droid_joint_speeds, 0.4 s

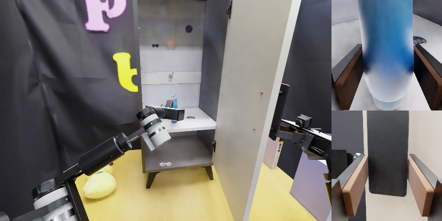R joints 147 -70 -89 -84 129 88 -37, 483 -278 472, -21 94 26, 98 21 0, 30. L joints -154 -112 145 -68 6 65 -48, 835 -42 395, 88 -36 -30, -38 -93 0, 36. Torso joints 498. Base. Camera 118 1 655, 94 0 -33, 0 -100 0

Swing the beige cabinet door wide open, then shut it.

[0.00, 0.00, 0.00, 0.00, 0.00, 0.00, 0.00, 0.75, -0.04, 0.01, 0.04, 0.10, -0.03, -0.08, -0.05, 0.66, 0.000, 0.000, 0.000, 0.000]
